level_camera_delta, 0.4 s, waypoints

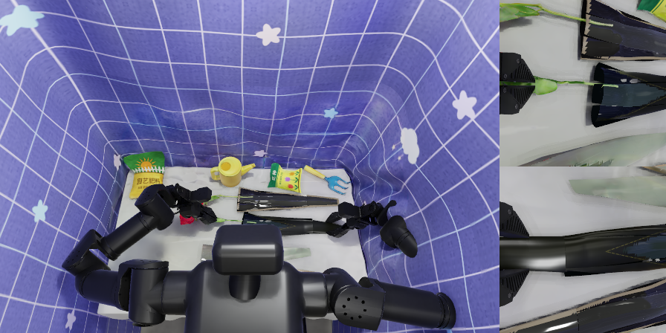R 339 1215 409, -47 88 3, 6 0 100, 40. L -142 1191 435, 48 88 -2, -2 -1 -100, 4. Camera 1235, 1 87 50, 100 -1 0

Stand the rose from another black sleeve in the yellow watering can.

R500500500500500500460 L430455506504504520496
